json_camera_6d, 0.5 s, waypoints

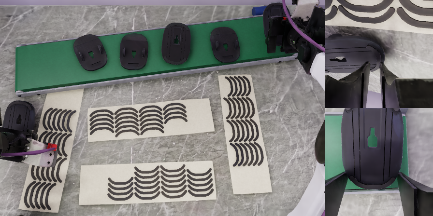R 346 -205 941, -11 -52 85, 99 -13 5, 78. L -393 89 855, 4 11 99, -18 98 -10, 16. Camera 863, 2 -39 -92
{"right": {"position": [0.346, -0.205, 0.941], "rotation": [-0.086, -0.847, -0.525, 0.990, -0.130, 0.048], "gripper": 0.078}, "left": {"position": [-0.393, 0.089, 0.855], "rotation": [0.983, 0.176, -0.056, -0.181, 0.979, -0.097], "gripper": 0.016}}

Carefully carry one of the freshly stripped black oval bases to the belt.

{"right": {"position": [0.337, -0.202, 0.960], "rotation": [-0.070, -0.837, -0.543, 0.989, -0.129, 0.072], "gripper": 0.065}, "left": {"position": [-0.393, 0.089, 0.855], "rotation": [0.983, 0.175, -0.053, -0.179, 0.979, -0.097], "gripper": 0.016}}
